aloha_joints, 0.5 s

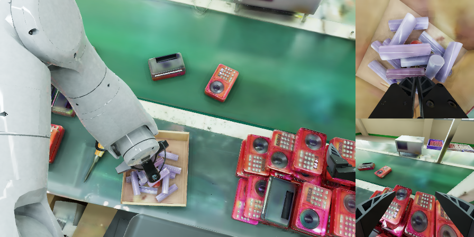R joints -7 21 -30 -132 71 8 -12, 360 -316 207, 78 20 -59, 27 -96 2, 89. L joints 165 76 -106 -116 -36 20 -9, 247 164 18, 0 0 -100, -71 71 0, 4. Camera 82 26 885, 35 9 -93, 24 -97 0
[2.885, 1.329, -1.851, -2.022, -0.621, 0.349, -0.154, 0.05, -0.122, 0.359, -0.528, -2.299, 1.238, 0.145, -0.206, 0.99]

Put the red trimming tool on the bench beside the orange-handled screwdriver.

[2.815, 1.345, -1.864, -2.106, -0.654, 0.463, -0.150, 0.00, -0.122, 0.359, -0.528, -2.299, 1.238, 0.145, -0.206, 0.99]
